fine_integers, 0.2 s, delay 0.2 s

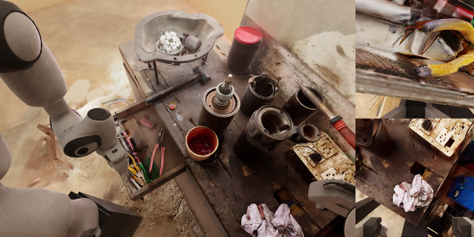R 328 -307 315, -2 0 -100, 1 -100 0, 76. L 218 354 -40, -32 -6 -95, -25 -96 14, 0. Camera 149 3 770, 43 22 -88, 47 -88 1
32815,-30725,31485,-31371,-159,273,7607,21758,35432,-3990,29758,-4127,-4711,0

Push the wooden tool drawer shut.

32812,-30753,31487,-31372,-164,256,7761,29972,30246,-4193,30476,-6572,-1318,0
